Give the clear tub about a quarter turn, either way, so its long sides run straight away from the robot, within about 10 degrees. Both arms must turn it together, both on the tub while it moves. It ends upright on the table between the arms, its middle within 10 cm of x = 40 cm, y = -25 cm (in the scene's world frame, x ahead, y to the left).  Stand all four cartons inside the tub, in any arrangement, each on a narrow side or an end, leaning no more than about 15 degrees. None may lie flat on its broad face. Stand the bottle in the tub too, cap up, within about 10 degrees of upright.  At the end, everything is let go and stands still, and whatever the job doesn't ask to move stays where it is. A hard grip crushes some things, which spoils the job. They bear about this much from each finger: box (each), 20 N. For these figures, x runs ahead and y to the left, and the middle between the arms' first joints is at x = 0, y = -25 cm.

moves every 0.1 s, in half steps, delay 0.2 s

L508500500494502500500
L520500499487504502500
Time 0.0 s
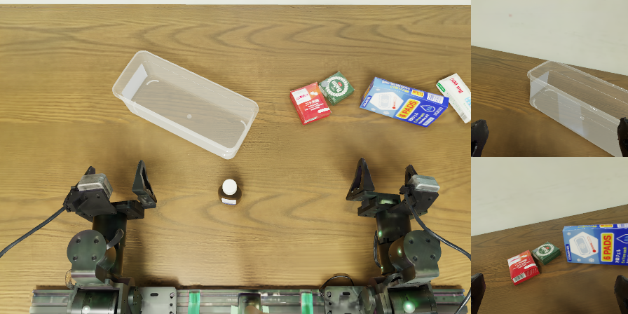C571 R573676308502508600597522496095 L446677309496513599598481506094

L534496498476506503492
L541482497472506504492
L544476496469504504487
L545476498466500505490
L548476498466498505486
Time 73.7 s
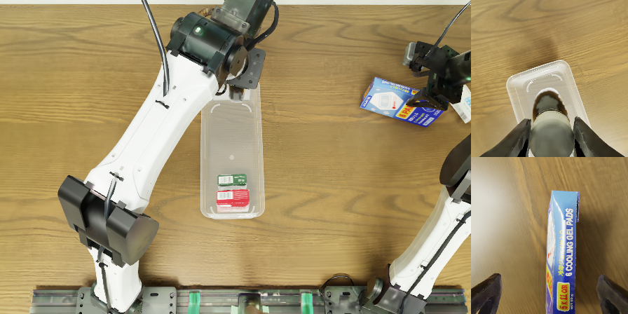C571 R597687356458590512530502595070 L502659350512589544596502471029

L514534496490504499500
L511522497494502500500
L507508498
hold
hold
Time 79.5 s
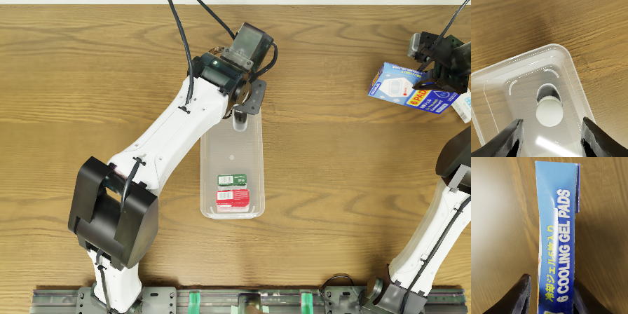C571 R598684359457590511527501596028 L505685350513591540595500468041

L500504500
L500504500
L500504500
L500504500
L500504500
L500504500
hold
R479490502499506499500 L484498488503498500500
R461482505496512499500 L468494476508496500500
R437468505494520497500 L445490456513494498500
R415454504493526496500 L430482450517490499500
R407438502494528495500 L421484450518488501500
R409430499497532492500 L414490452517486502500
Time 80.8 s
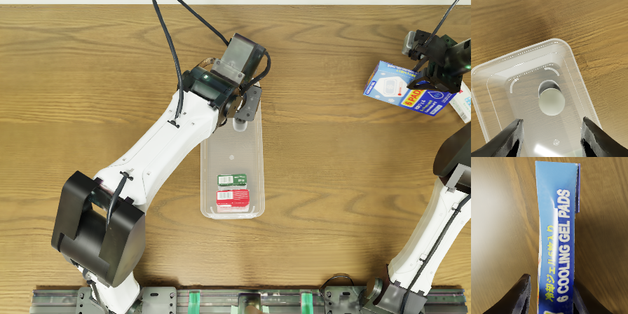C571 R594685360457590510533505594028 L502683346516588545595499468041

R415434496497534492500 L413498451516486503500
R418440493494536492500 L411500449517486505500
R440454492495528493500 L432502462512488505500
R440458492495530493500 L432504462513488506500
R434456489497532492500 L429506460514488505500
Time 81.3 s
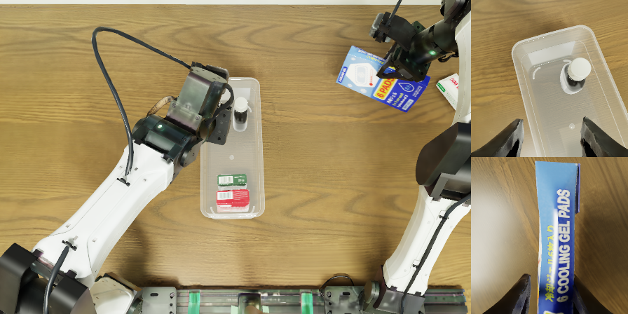C571 R576676362461591513547508588028 L489677336517579559597498474041

R424448488498534490500 L415508448517488505500
R436452488501526493500 L433506464513490506500
R437450486503528494500 L434508462513490506500
R436452485501532493500 L433514458513490506500
R428452484501536493500 L419512446516488506500
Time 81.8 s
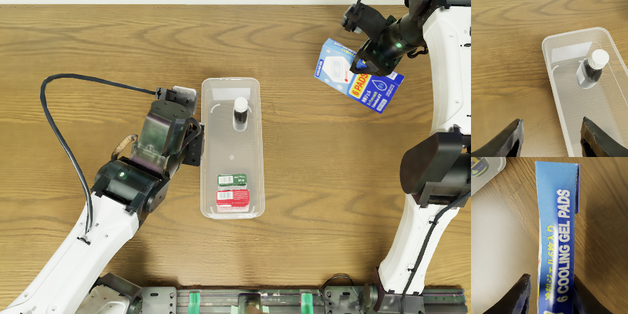C571 R561671361465592515560510579028 L478673327516568571598498480041

R440456486504528493500 L439510463513490506500
R440452486505530494500 L440512465513490506500
R438450485507534493500 L436520458513488506500
R430446485508538491500 L424518447517486505500
R441446487511530494500 L446514462512490505500
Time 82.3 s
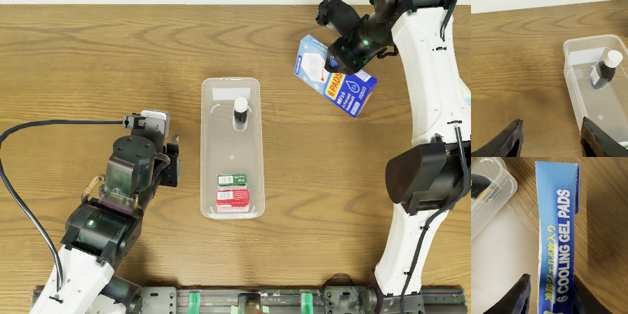C571 R549668359469594516571512570028 L467671319513558580599499485041

R441440487513532495500 L450518463510492507500
R440438486515536495500 L450526457510492507500
R433436485515540495500 L442530448513490504500
R445444483514530496500 L463522464510494504500
R445448483514532496500 L475526472504496504500
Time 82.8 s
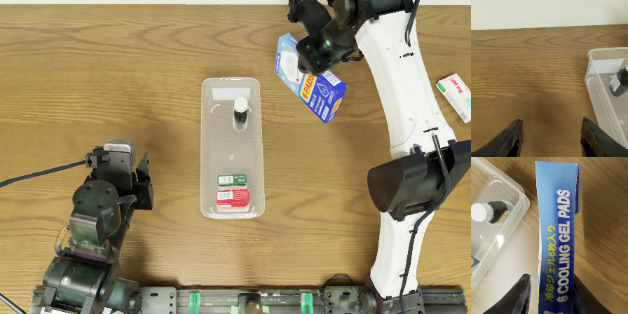C571 R534665357475595520582510557028 L455668310505543590600499495041

R444456479514536496500 L479532473502498504500
R435454479515540495500 L472528469506494503500
R448458483514532496500 L481526480
R447464484515534498500 L494528492
R445484483513538495500 L501532499492504503500
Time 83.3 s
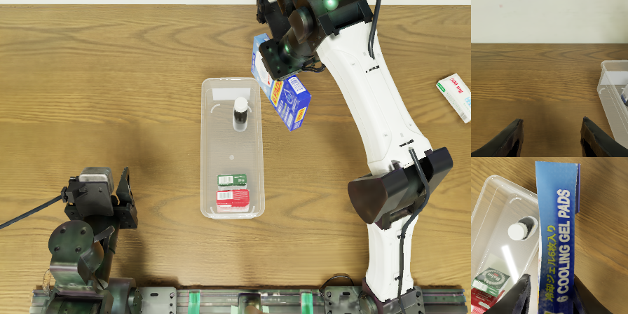C571 R519660351479594526589508544028 L448666303499531595600499502041

R437490478513542495500 L500534500490502505500
R448492483513534495500 L497532500490500505500
R451498483514536496500 L497532500489500503500
R455504484514538496500 L497524500493500502500
R457506485515538495500 L499514501
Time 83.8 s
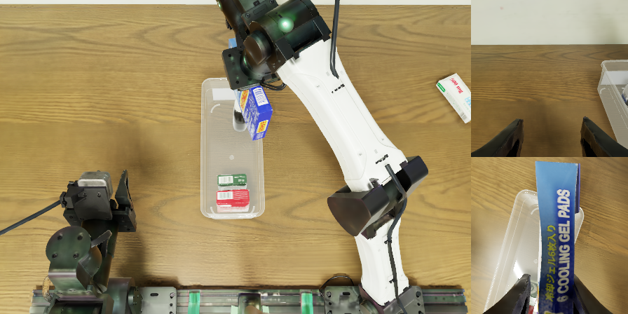C571 R505658345484593533596507528028 L447668302500532595600500500041

R455512484513532495500 L500508500
R473510494513526495500
R485510502513522495500
R489506503514520496500
R490512499513516495500
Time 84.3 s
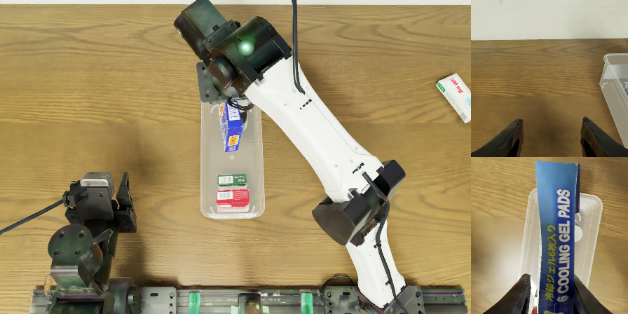C571 R497660341489592537599506515028 L447670302499533594600500500041

R490514493511514494500
R494506492511512494500
R495498493513510495500
R497496494513510495500
R497494494513510495500
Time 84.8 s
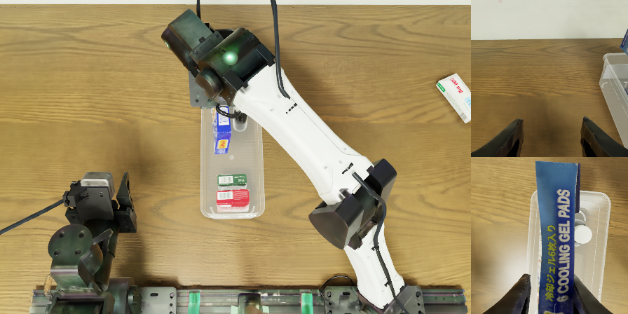C571 R493665341492592539600506508028 L447670302500533594600500500041

R498488496514510496500
R501488499511508497500
R504486498511506497500
R506484500511504497500
R506484500511504497500
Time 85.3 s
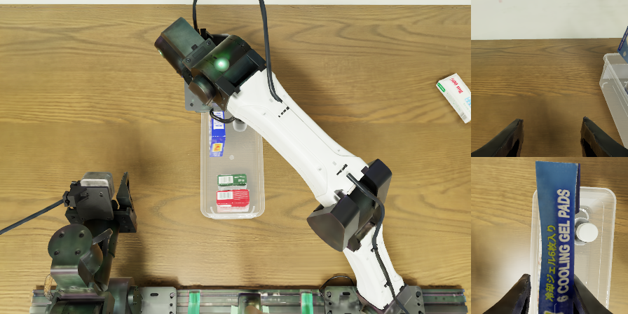C571 R492666340493592540600506505028 L447670302499533594600500500041

R507482498511504497500
R507480498511504497500
R506476500508502500500
R504476501507502501500
R503484500
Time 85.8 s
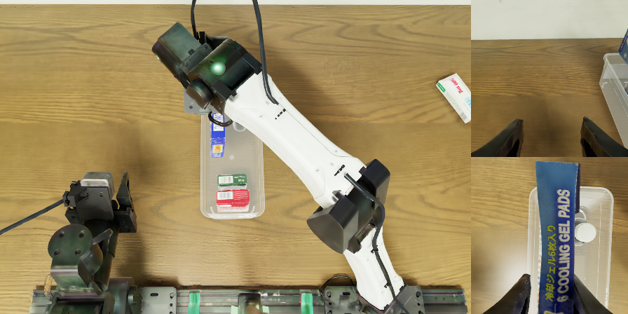C571 R492667340496591542600503504028 L447670302499533594600500500041

R500492500
hold
hold
hold
R499518501
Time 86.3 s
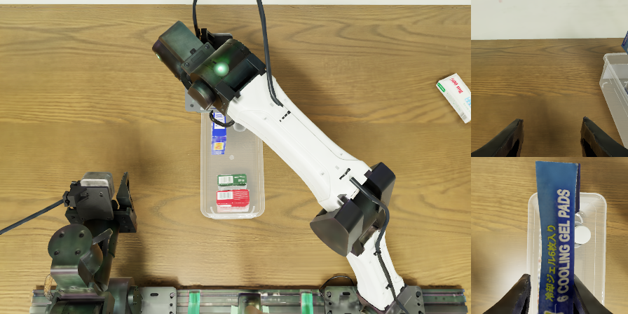C571 R493665340496590544600503503028 L447670302499533594600500500041

R500536503
R503566500
R508586497
R510580495494502495500
R511580494494500495500
R507580498
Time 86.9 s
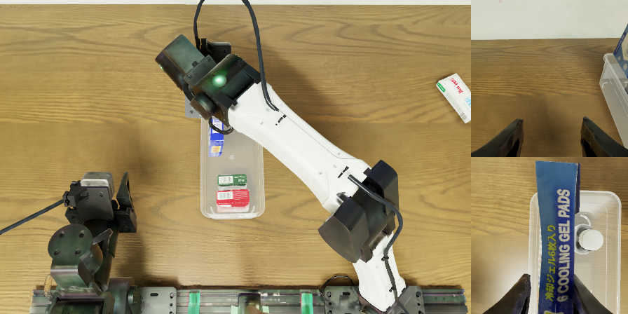C571 R492674341494589546600505503028 L447670302499533594600500500041

R508572497
R511570494
R508566497
R510562495
R511556494
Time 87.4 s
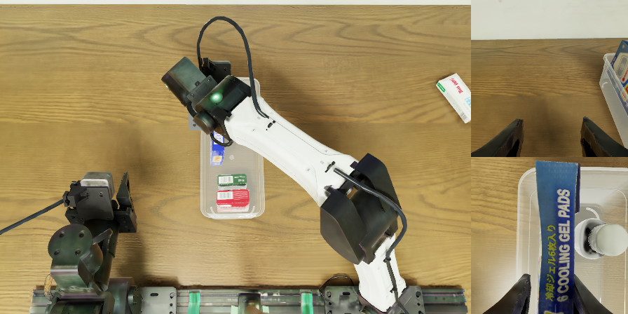C571 R491688341494589545600505503028 L447670302499533594600500500041

R510548495
R510544495
R508534497
R508530497
R508526497
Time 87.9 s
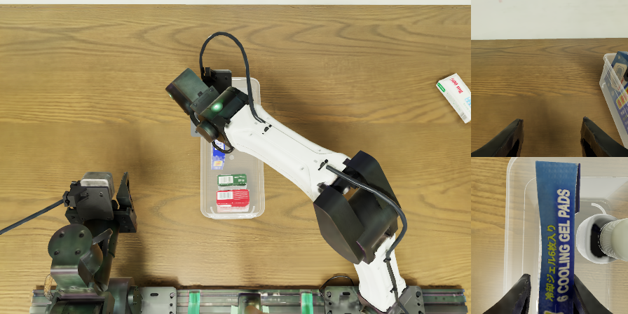C571 R492695341494589546600505503028 L447670302499533594600500500041

R508526497
R508526497
R508526497
R508524497496500496510
R507520498497500497510
R504518498497500497506
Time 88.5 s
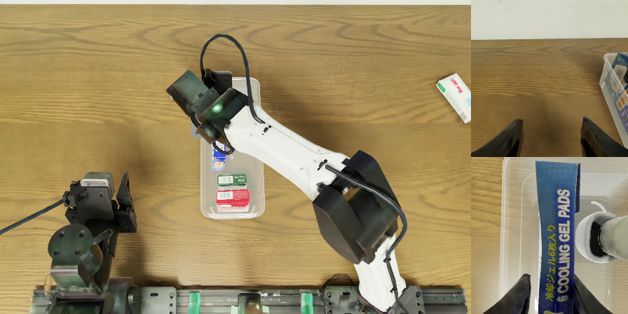C571 R492696340495589545600505503030 L447670302499533594600500500041

R504516498
R501512499
R501512499
R501494499
R501474499
R499438501
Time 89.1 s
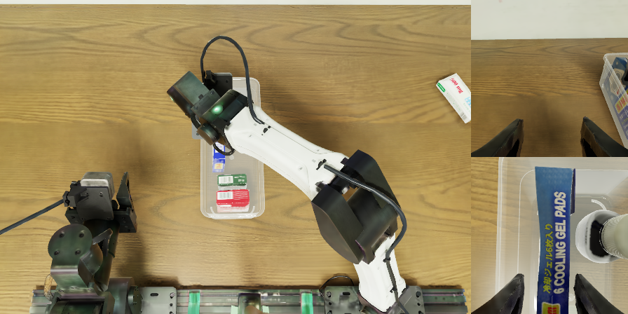C571 R492697340495589545600504503037 L447670302499533594600500500041

R489400509504500504500
R505376518509498508500
R524368521512496511500
R555392523512494511517
R572402530516494515517
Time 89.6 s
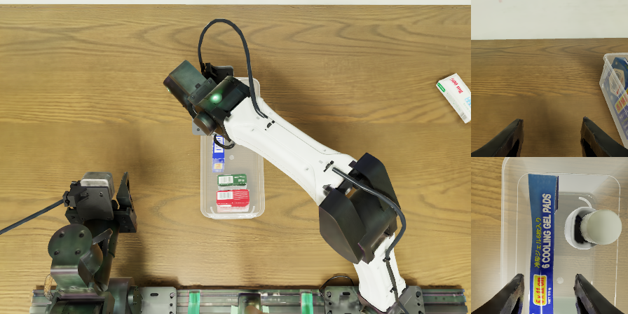C571 R495688338499591541600499503037 L447670302499533594600500500041

R583420524515490513508
R560450508508490510500
R555470504505488507509
R561478504506486508509
R580476507509488508505
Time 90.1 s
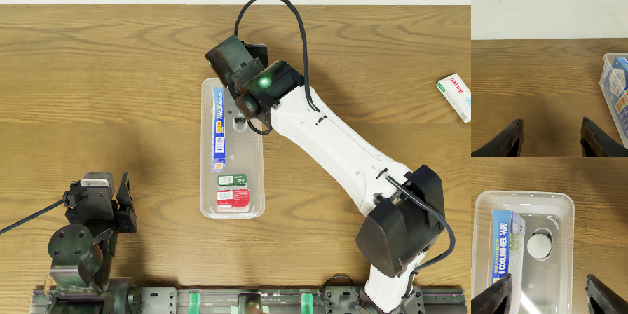C571 R509677344495588547600503505056 L447670302499533594600500500041

R560468506509490508500
R557468503509488508517
R560476503510486509517
R578480503510486509508
R555476502509488508500
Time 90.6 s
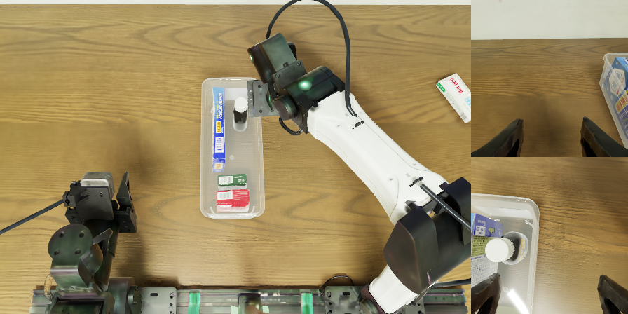C571 R523678346492586549599504509075 L447670302499533594600500500041

R551476500509486508509
R555480502510484509509
R575484503512484511500
R552478502512486508500
R547478499512484508500
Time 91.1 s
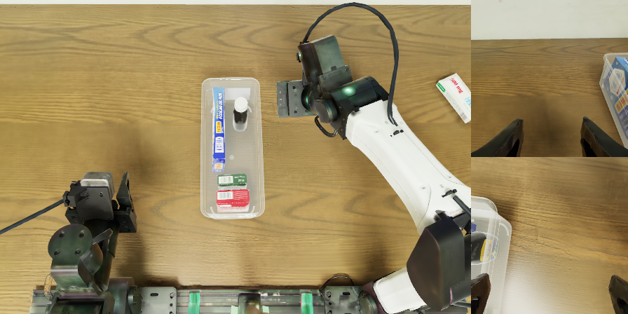C571 R538680348488584552599506513087 L447670302499533594600500500041

R550482499513482509500
R572484501513484509500
R550480499512486508500
R544480499515484508500
R548482500516482509500
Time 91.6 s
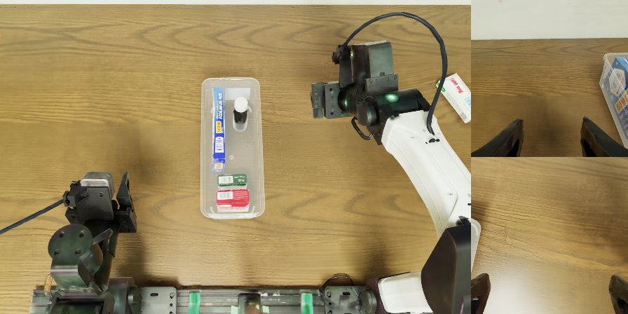C571 R554682349485582556598507516087 L447670302499533594600500500041

R568486499516484509500
R545482498515484508500
R540480498516482506500
R547480499519482509500
R567482501520484507500
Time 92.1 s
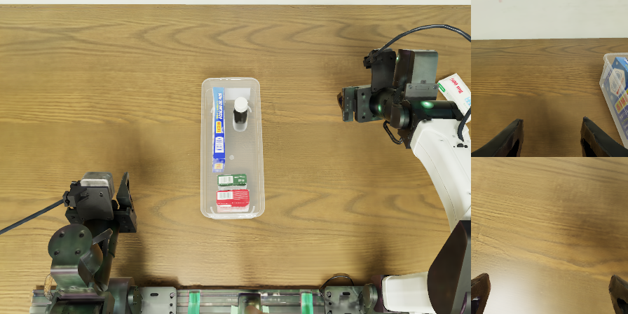C571 R568684350481579559597508521087 L447670302499533594600500500041

R542482498516484506500
R538486500516482506500
R545492501517480508500
R566500498517482508500
R542504498512484508500
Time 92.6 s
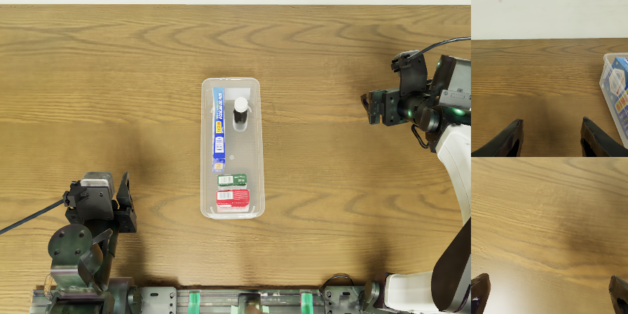C571 R581684350477573565596507526087 L447670302499533594600500500041

R538506497513482509500
R545502501516482509500
R565506500519484509500
R541498502517484508500
R541488505522482506500
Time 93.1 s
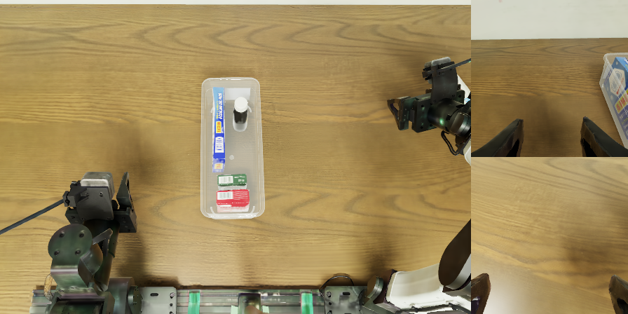C571 R598689349473568568595509529087 L447670302499533594600500500041

R550484510524482506500
R573486512527484506500
R553476516524486503500
R552472514527484503500
R559472515530484503500
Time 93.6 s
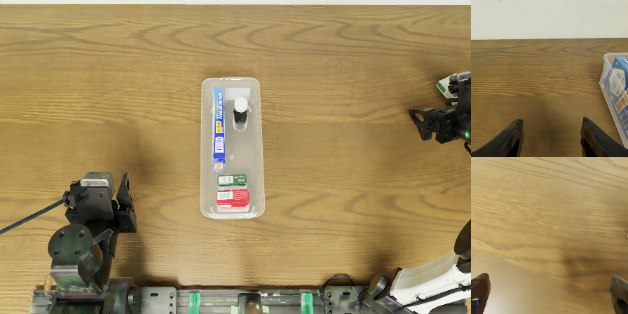C571 R609694348468564570594510533087 L447670302499533594600500500040

R577482513529486504500
R553482510524488503500
R550480510527486503500
R557480511530486503500
R578486509531486504500
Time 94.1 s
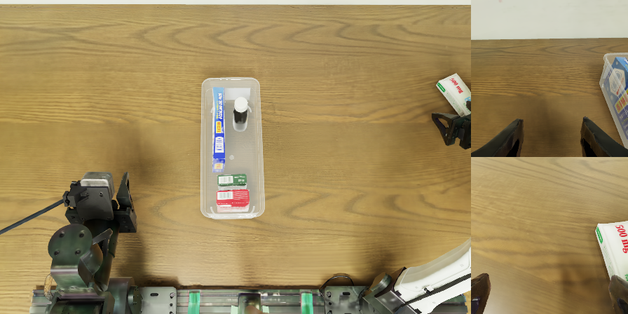C571 R622697348465557574592509537087 L447670302499533594600500500040

R557484506526488504500
R553486510527488503500
R553484513528488501500
R560490511529490504500
R554492506526492504500
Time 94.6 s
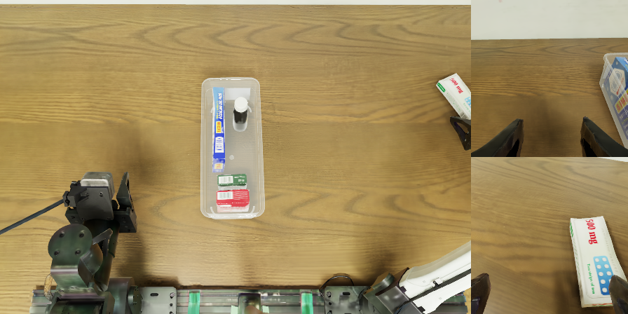C571 R635701348461549578591506541087 L447670302499533594600500500040

R534482507523492502500
R522480512520492502500
R519482515520492502500
R520488513519494503500
R519492509516496503500
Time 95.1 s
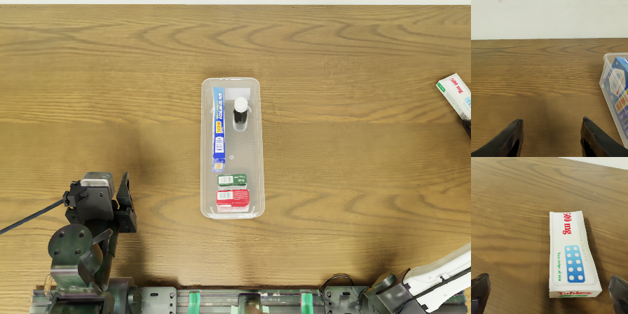C571 R643705349459543581590503544087 L447670302499533594600500500040

R519486509516496503500
R520482510517496502500
R522482512517496502500
R522484509516496501500
R517480508514496502500
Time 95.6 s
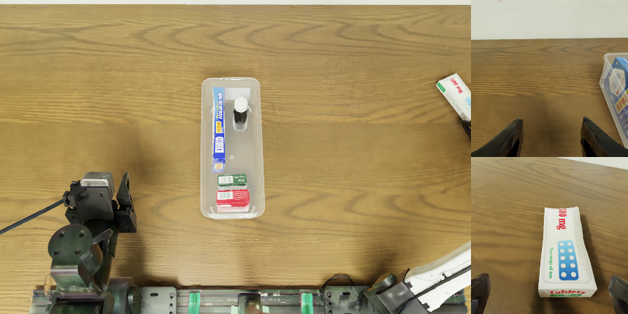C571 R645708350457540581589503545087 L447670302499533594600500500040

R515476508513496501500
R512472505513498501500
R509472505513498501500
R507474504511498502500
R506476503510498504500
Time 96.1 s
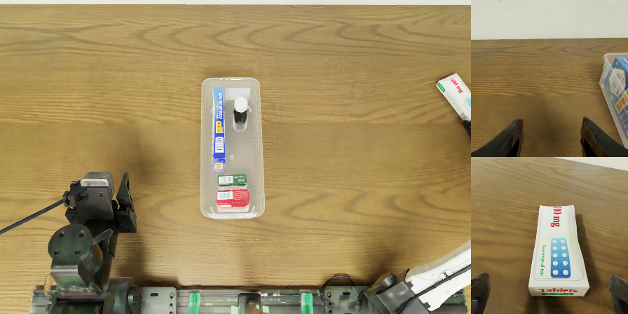C571 R647709351457539582589502546087 L447670302499533594600500500040

R506478503509498502500
R506482503506498503500
R503488503
hold
hold
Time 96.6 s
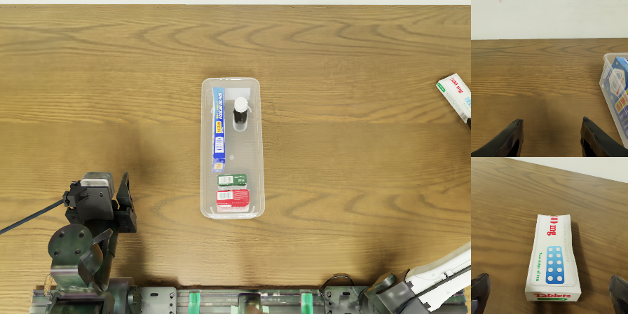C571 R648706351456534583589500547087 L447670302499533594600500500040

R500504500
R501504499
R501504499
hold
hold
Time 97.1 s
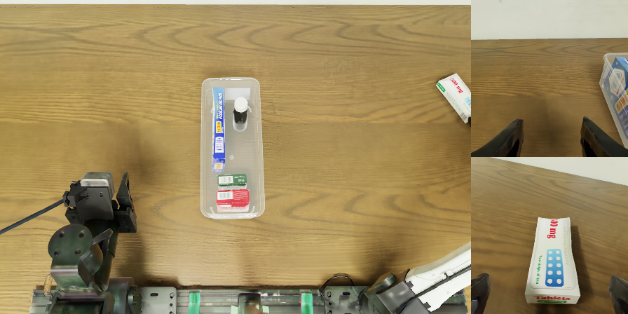C571 R648706351456534583588501547087 L447670302499533594600500500040

hold
R499510504
R498520509
R497534516500502500500
R490542520
R481546521496502504500
R474548520493502507500
R468548517492500509500
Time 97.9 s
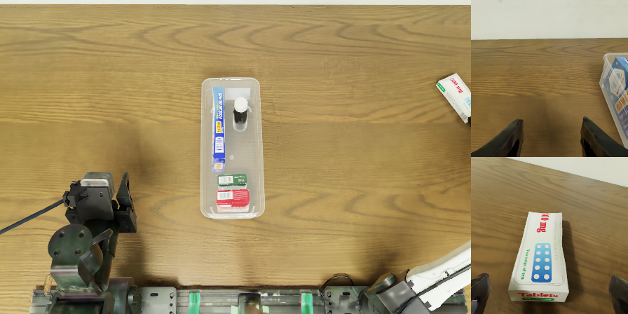C571 R650709353458532585589496546087 L447670302499533594600500500040

R465548514491500510500
R471538509489500509500
R475528504490502508500
R477520501492500506500
R477520501492500506500
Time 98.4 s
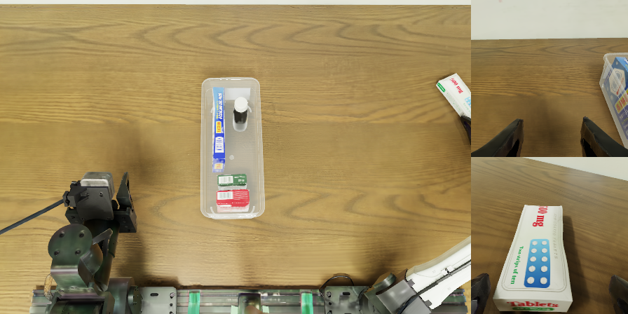C571 R649714356458532585589497546087 L447670302499533594600500500040

R477518501492500506500
R477518501493500505500
R480516501493500505500
R489508501
R499502501499500499460
